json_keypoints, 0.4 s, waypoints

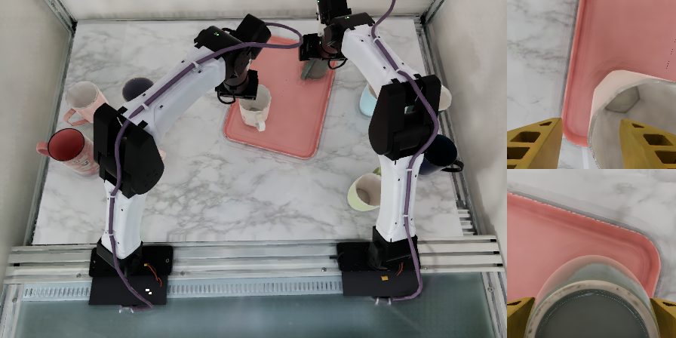R 558 -194 75, 48 1 -88, 3 -100 0, 74. L 403 34 122, 29 -4 -96, -13 -99 0, 37. Camera -34 7 810, 32 -1 -95, -2 -100 0
{"right": {"points": [500.6, -195.3, 180.3, 557.2, -147.1, 74.9, 559.6, -241.5, 75.3]}, "left": {"points": [368.5, 38.9, 237.3, 399.2, 5.9, 122.5, 406.4, 62.6, 122.4]}}

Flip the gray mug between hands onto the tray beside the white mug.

{"right": {"points": [490.0, -196.5, 213.7, 550.1, -165.3, 110.9, 551.3, -219.4, 109.5]}, "left": {"points": [369.1, 37.7, 288.9, 395.7, -25.5, 186.2, 399.2, 30.1, 169.4]}}
